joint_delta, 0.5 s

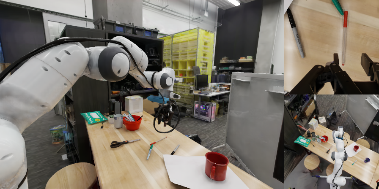R joints -9 44 5 -70 -3 106 10, 709 -68 115, -15 3 -99, 25 97 -1, 44. Camera -38 -409 460, 82 54 -19, 55 -84 0

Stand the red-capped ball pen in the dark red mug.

R501559500567504485513499
